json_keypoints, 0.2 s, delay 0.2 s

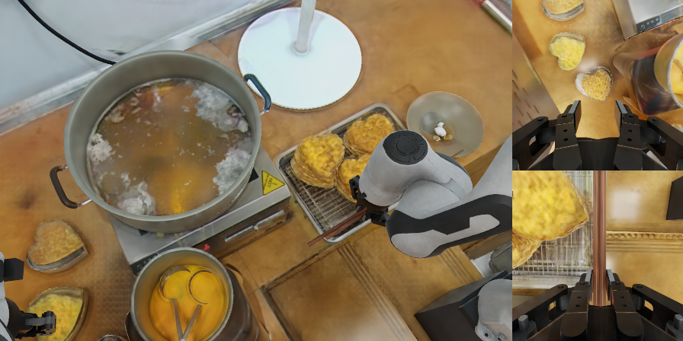R 349 -212 186, -2 0 -100, -100 -4 2, 15. L 421 458 422, 0 0 -100, -39 -92 0, 40. Camera 196 171 1182, 34 -20 -92, -51 -86 0
{"right": {"points": [350.9, -212.0, 305.8, 366.5, -211.2, 185.5, 331.1, -212.6, 186.1]}, "left": {"points": [420.8, 457.7, 542.2, 408.9, 430.3, 422.1, 432.5, 485.3, 422.2]}}

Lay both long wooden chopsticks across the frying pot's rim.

{"right": {"points": [380.7, -160.1, 420.2, 390.4, -159.3, 300.2, 370.5, -162.8, 300.2]}, "left": {"points": [420.7, 457.7, 542.3, 408.9, 430.3, 422.2, 432.5, 485.3, 422.3]}}
